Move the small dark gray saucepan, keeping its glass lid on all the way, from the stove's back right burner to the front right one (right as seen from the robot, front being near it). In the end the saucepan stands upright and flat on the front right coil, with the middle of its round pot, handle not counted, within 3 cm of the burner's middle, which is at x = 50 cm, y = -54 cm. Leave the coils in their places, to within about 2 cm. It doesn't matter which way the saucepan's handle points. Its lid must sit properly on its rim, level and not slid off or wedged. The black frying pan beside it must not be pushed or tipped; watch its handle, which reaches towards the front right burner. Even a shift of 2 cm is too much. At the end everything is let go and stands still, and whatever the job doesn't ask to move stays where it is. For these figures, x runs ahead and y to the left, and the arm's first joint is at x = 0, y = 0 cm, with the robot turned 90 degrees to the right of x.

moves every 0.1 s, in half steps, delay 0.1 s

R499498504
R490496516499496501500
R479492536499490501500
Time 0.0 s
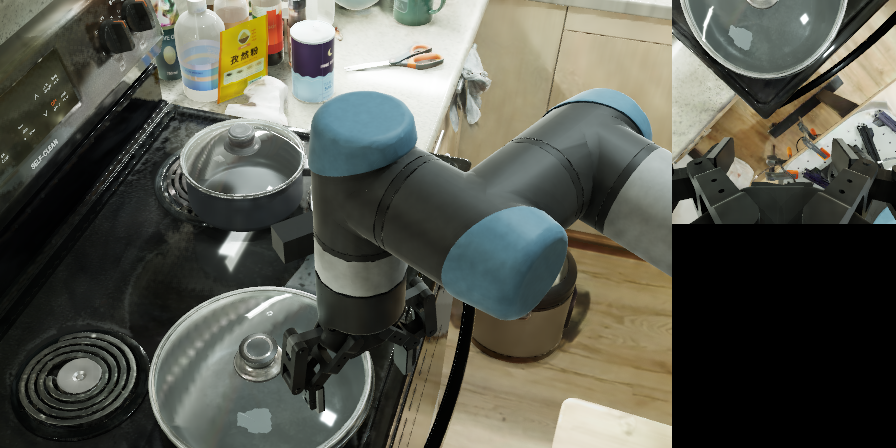C542 R505659372502600500588499547085

R467488560499484504500
R455484590497478506500
R444482618497470509500
R437482648496464510500
R433484675497460511500
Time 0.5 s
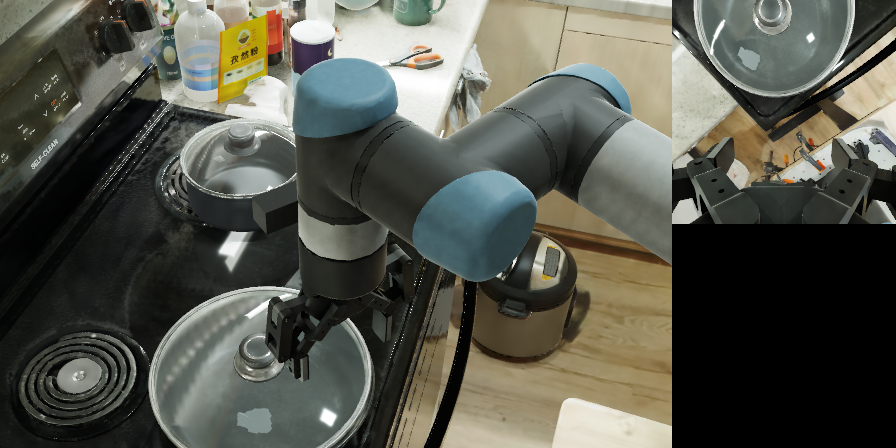C542 R500657382499600499584501555085

R434488703499456513500
R438494727500452514500
R446502748502448516500
R459512767503446517500
R473514708503458511500
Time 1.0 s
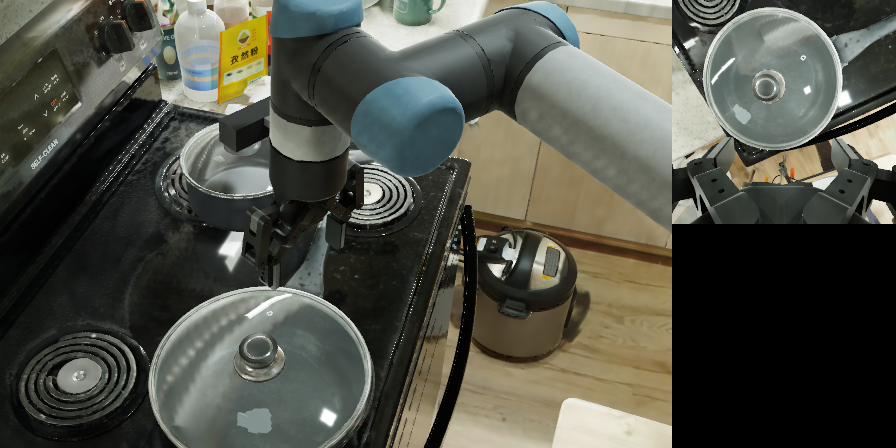C542 R490655412493600497568507573085

R486522718504458513500
R498530726507456513500
R509540749509452514500
R513536699506462511500
R526544709509460511500
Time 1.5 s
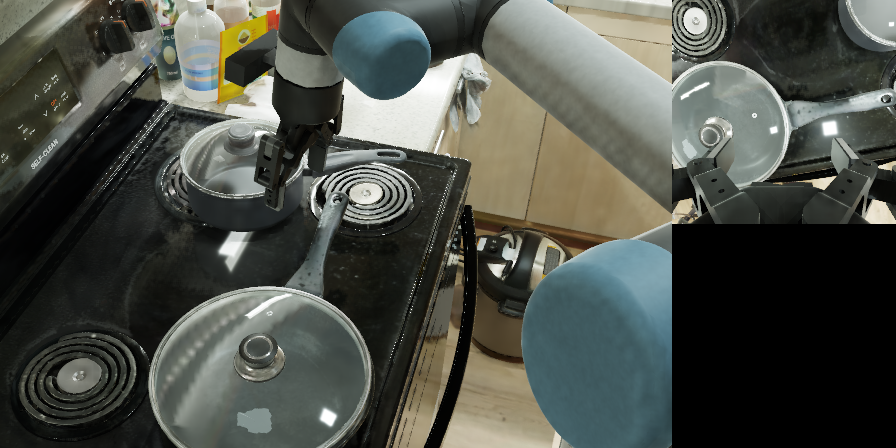C542 R488658447487599498549508587085

R537550712509460511500
R550558721511458511500
R560564725513458513500
R568568714514460511500
R569566693513464510500
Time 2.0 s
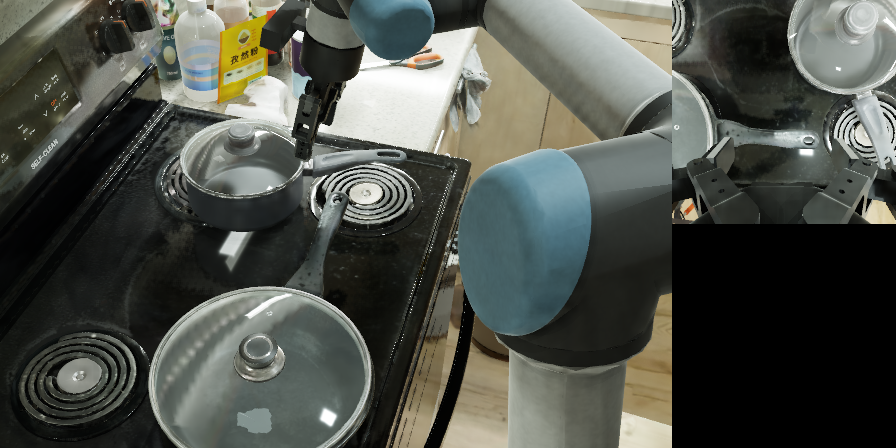C542 R493665478481598500529506596085

R568562666511468508500
R559552632510474507500
R545540597507482504500
R529528562504488504500
R519518535501494501500
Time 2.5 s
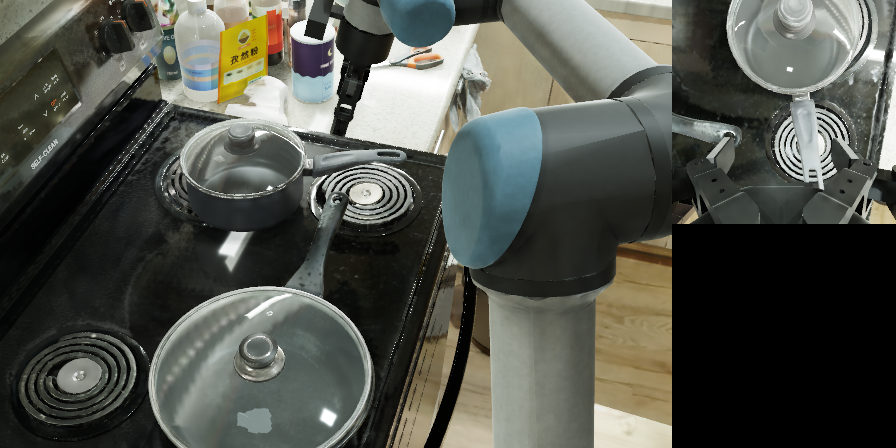C542 R502673502477597502513501599085

R510512518
R506508508
R503506506
R503504503
R501504501
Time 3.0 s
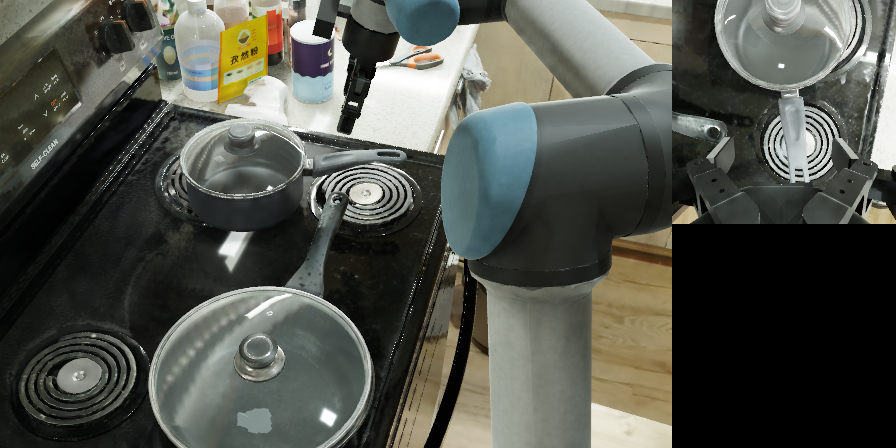C542 R504674505476597503511500599085

hold
hold
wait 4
R492542509500496500500
R469636523500488500500
R450728529500480500500
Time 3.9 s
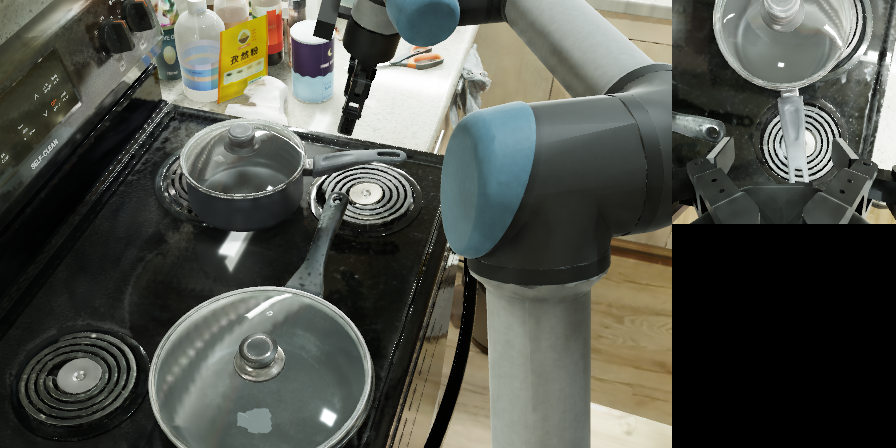C542 R504676506476597502511501599085

R454712525500480500500
R454708516500480500500
R468644505500486500500
R477594500500490500500
R486554497
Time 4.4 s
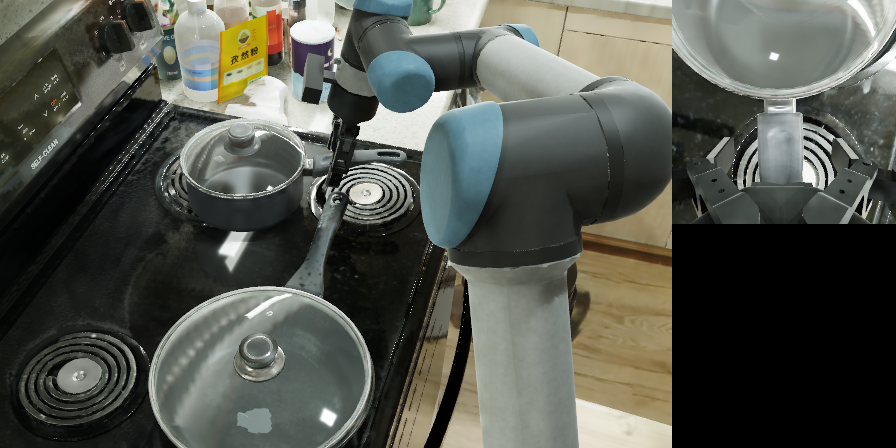C542 R498704510476597500502501600085

R490528496
R493514496
R496508496
R496504496
R497502497
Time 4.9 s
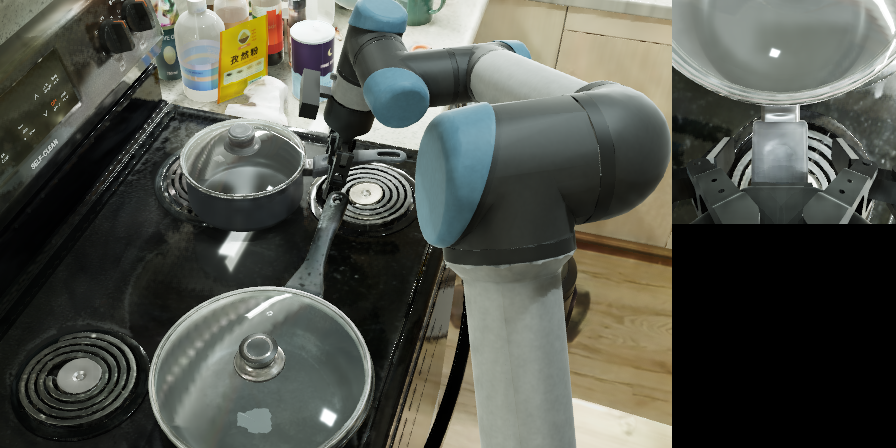C542 R497709509476597499500501600085

hold
hold
hold
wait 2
R501498501500502500460
R501498501500502500460
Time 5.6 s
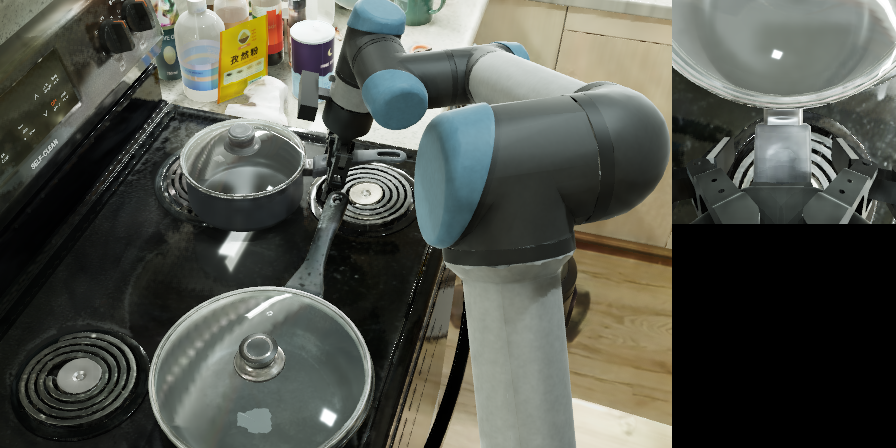C542 R496709509476597499500501600085

R501498501500502500460
hold
R501498501500500500460
R501498501500500500460
R501498501501500501460
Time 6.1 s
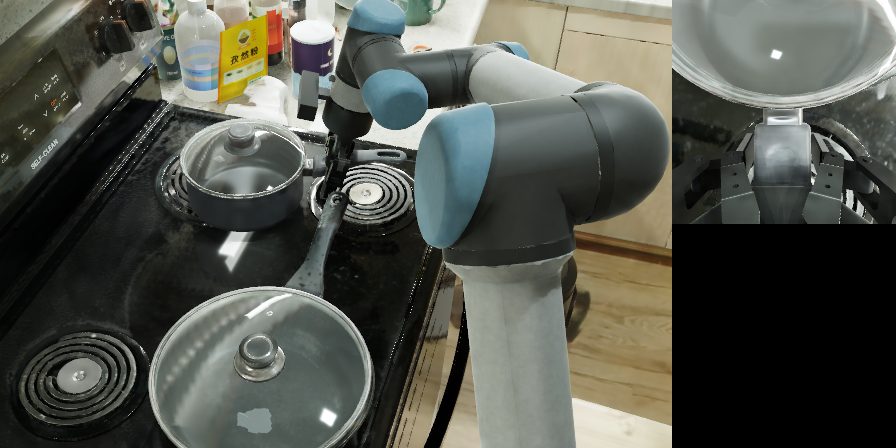C542 R496709509476597499501501600047

R501498501501500501460
R501496501501500501460
R501496501500500500470
R501496501500500500484
R500496500500500500493
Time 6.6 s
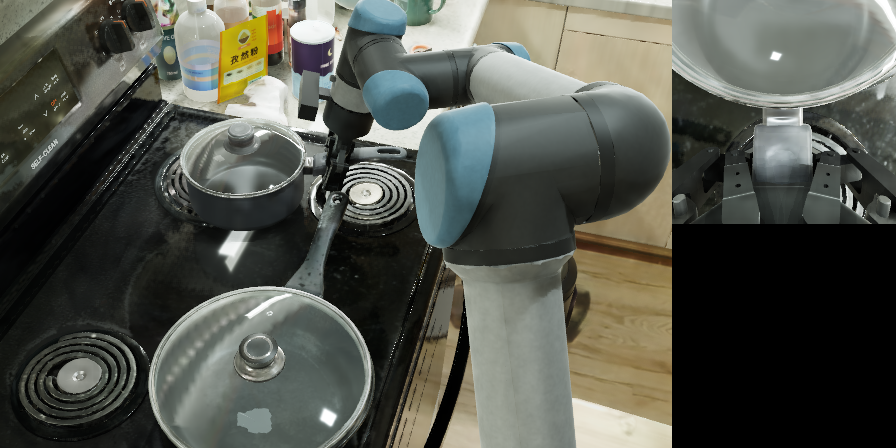C542 R496709509476597499501501600005

R500488500
R500480500
R503464511
R507450521
R513438541
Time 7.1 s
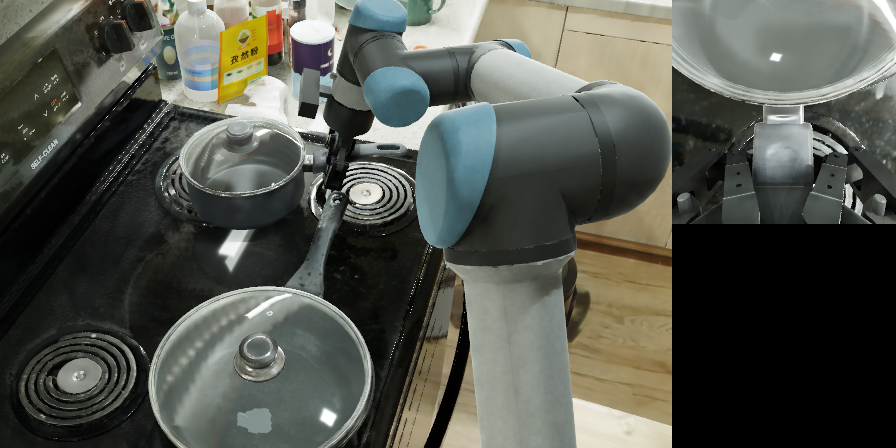C542 R497707509476597499501501600000

R519430558
R521434562
R522440563
R516458546
R510474532
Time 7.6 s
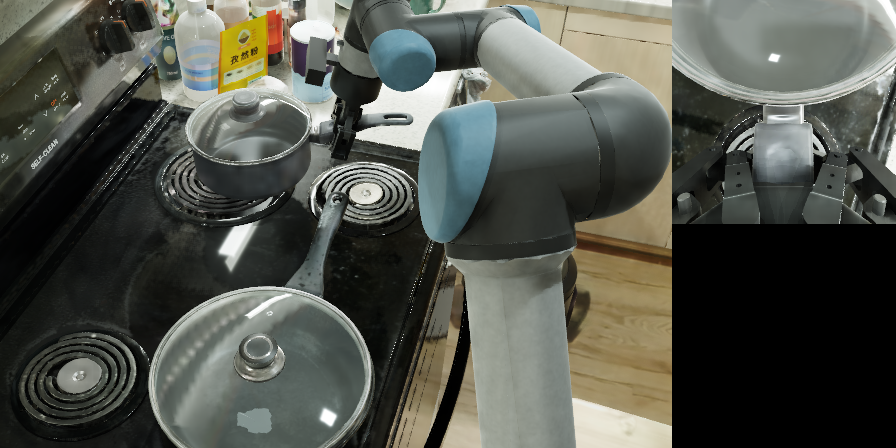C542 R500698517476597500501501600000

R505486518
R502494510
R500498506
R499500504
hold
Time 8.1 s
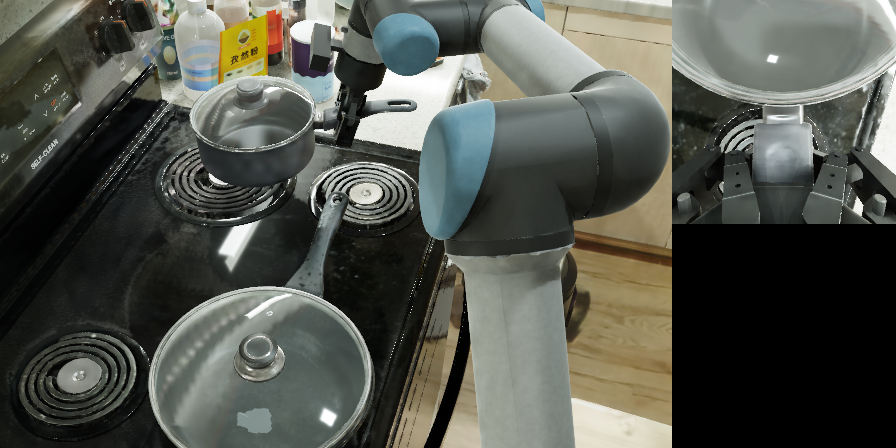C542 R501695519476597500501501600000

hold
hold
hold
R525506500
R596518499
R681534492
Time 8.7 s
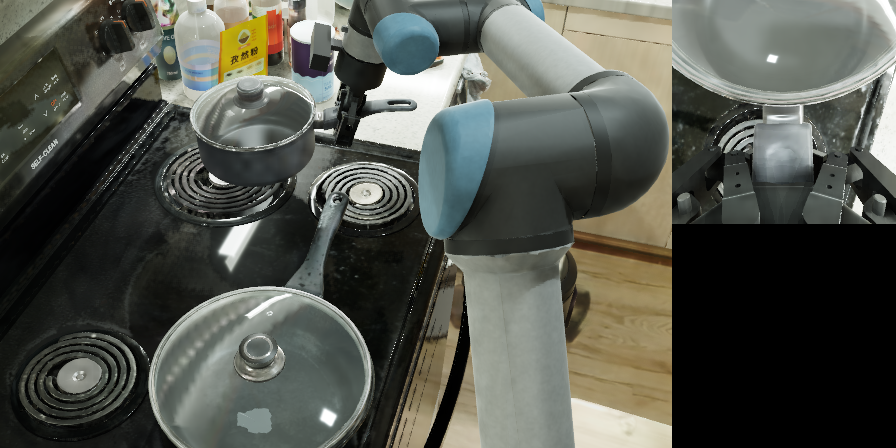C542 R501696520476597499501501600000

R754548476
R719540476
R724540461
R680532461
R630522467
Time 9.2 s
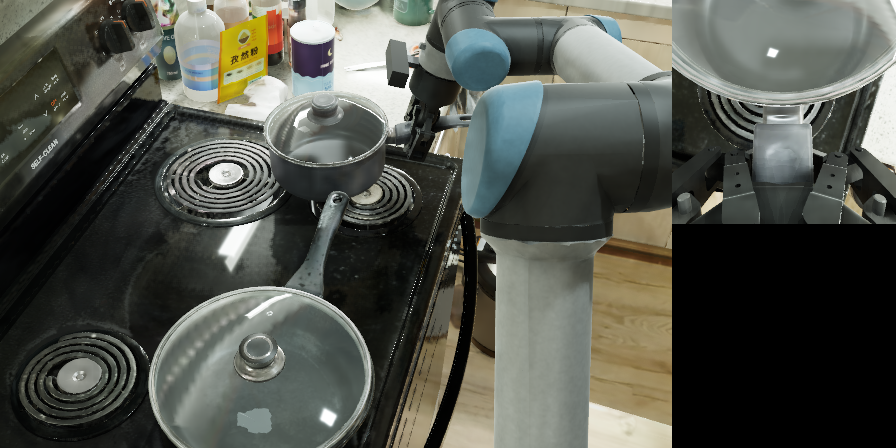C542 R531702518476597499501501600000

R583512475
R544506484
R521500490
R510498493
R504496496
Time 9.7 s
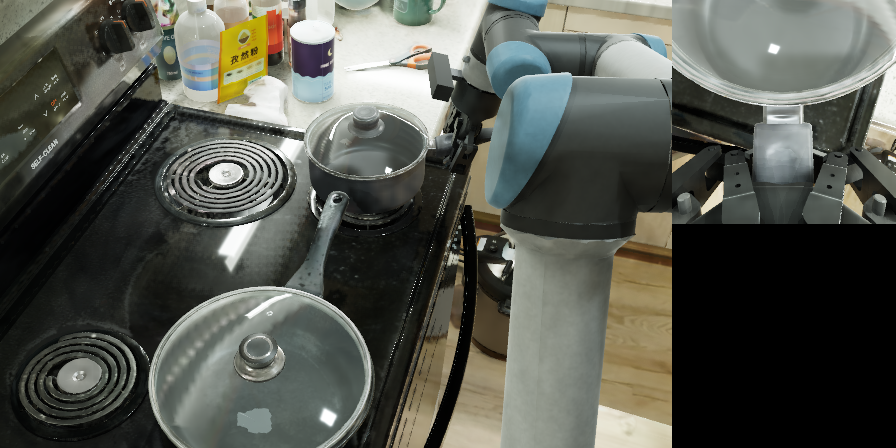C542 R544705515476597499501501600000

R503496497
hold
hold
hold
hold
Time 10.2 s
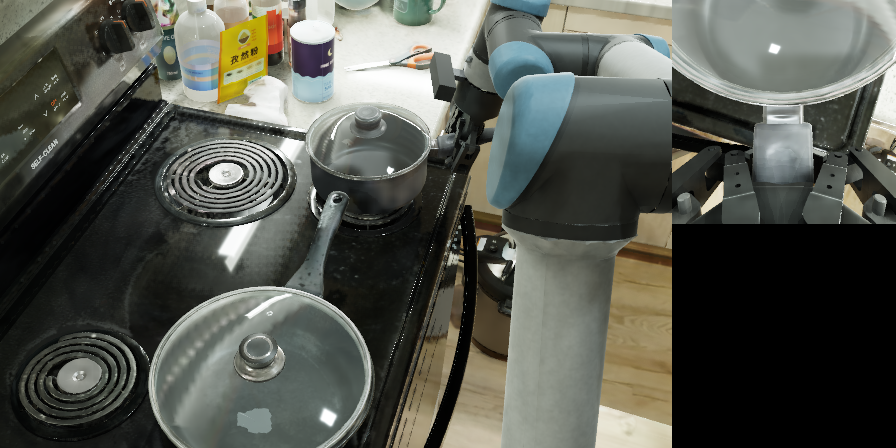C542 R545704514476597500501501600000

R499514501
R499536501
R499550501
R499546499
R499536499
R499524499
R499516499
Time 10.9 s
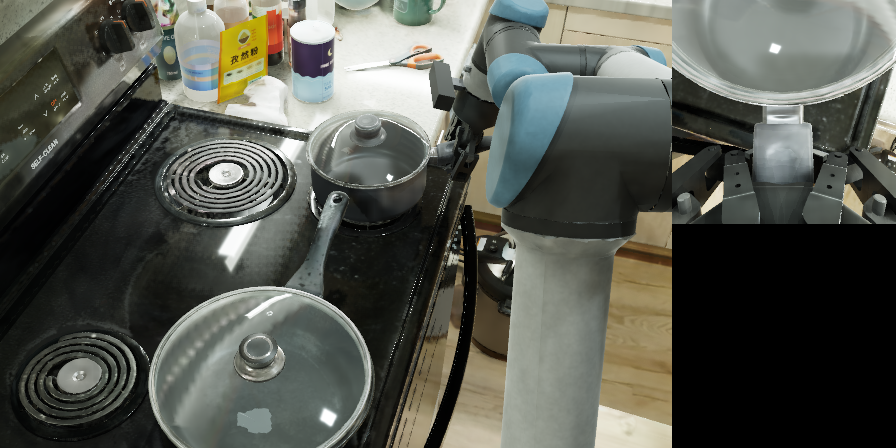C542 R545708514476597500501500600000

R499514499
R499514499
R499512499
R499510499
R499506499
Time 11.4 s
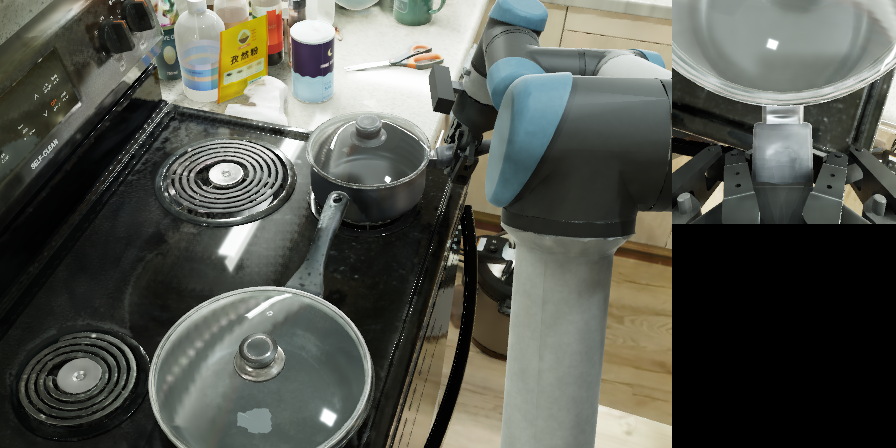C542 R545710514476597500501500600000

hold
hold
hold
hold
hold
R500498500501500499540
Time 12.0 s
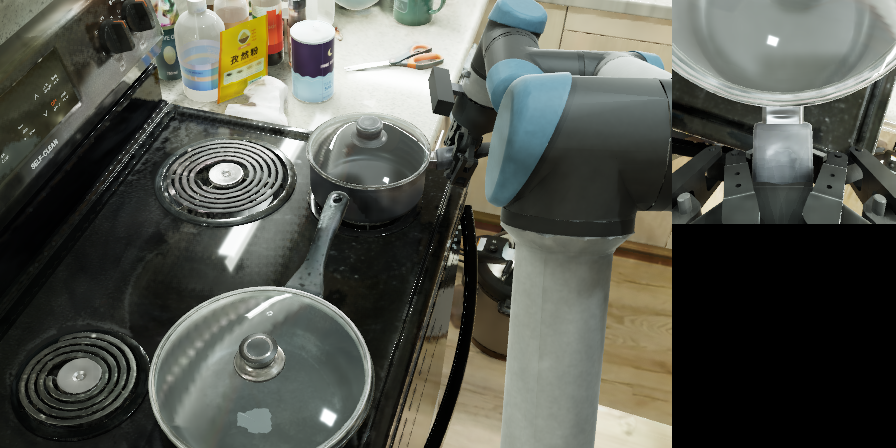C542 R545711514476597499501501600000

R500498500501500499540
R500496500501500499540
R500496500500500500540
R500496500500500500540
R500496500500500500540
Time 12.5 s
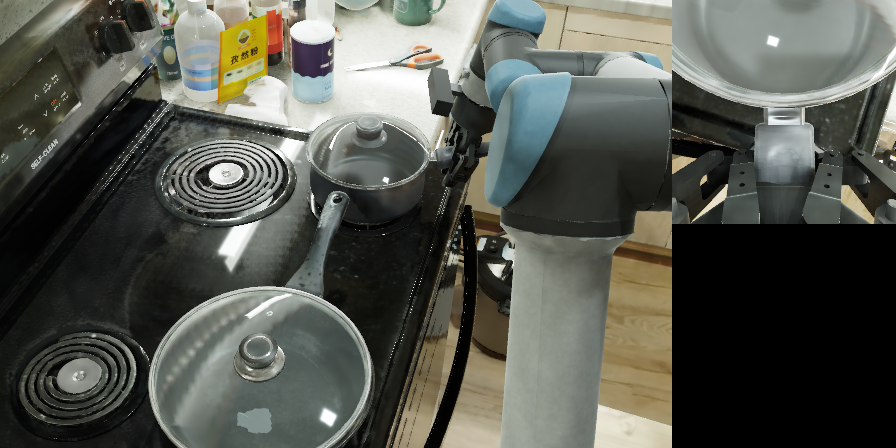C542 R545711514476597500501501600028

R500496500500500500540
R501496501500500500540
R501498501500500500540
R501498501500500500530
R504484501500500500517
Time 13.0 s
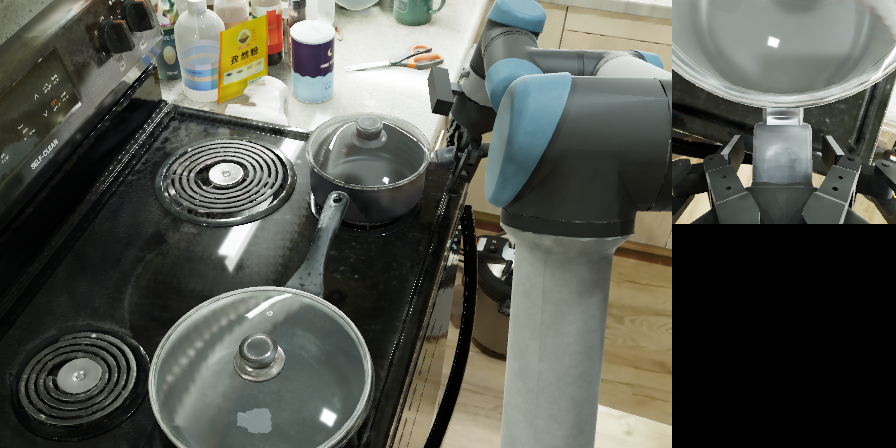C542 R545710514476597500501501600073

R508468500500500500507
R517434500
R525406500
R533380501
R538364501
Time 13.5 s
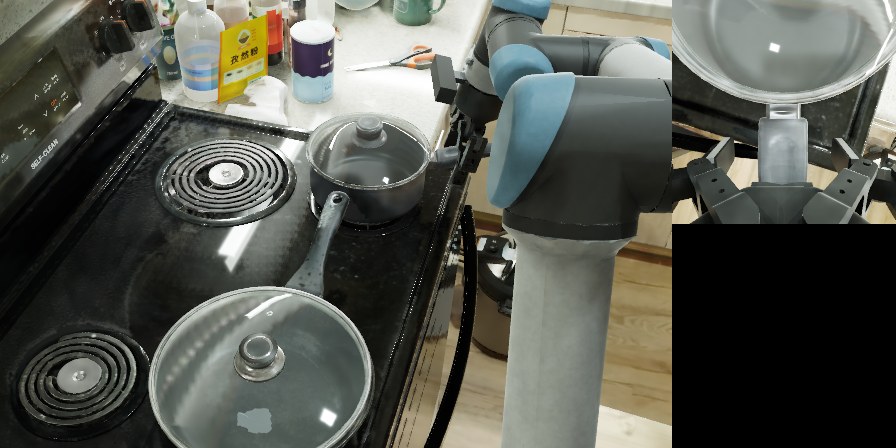C542 R546703514476597499501501600085

R535372501
R533386501
R525418500
R518448501
R513472501
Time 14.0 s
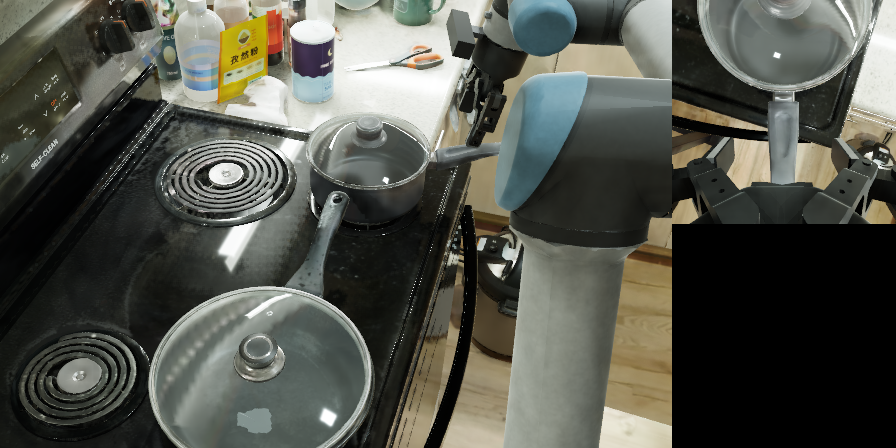C542 R550686514476597499500501600085

R508486500
R507494501
R504498501
R504500501
hold
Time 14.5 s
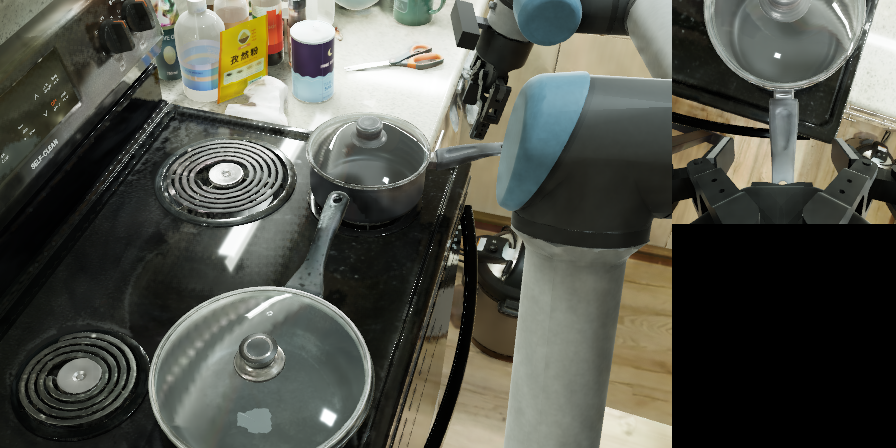C542 R551683514476597500501501600085

hold
hold
hold
hold
hold
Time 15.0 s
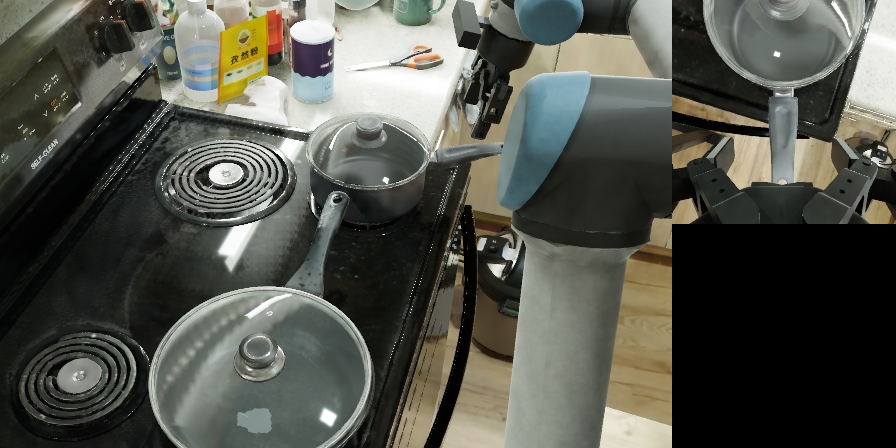C542 R551683514476597500501501600085

hold
hold
hold
hold
hold
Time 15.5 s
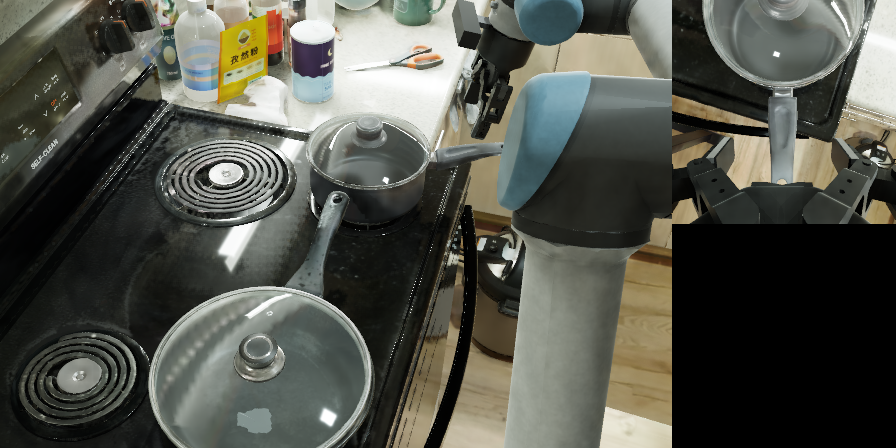C542 R551683514476597500501500600085

hold
hold
hold
hold
hold
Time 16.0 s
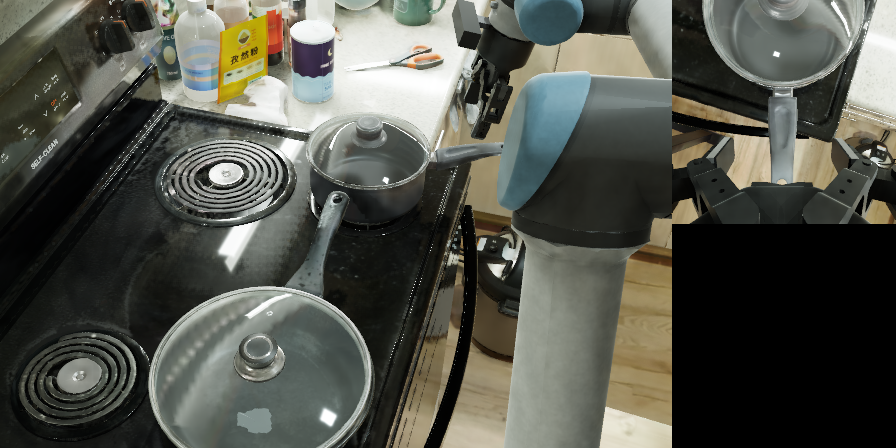C542 R551683514476597500501500600085

done
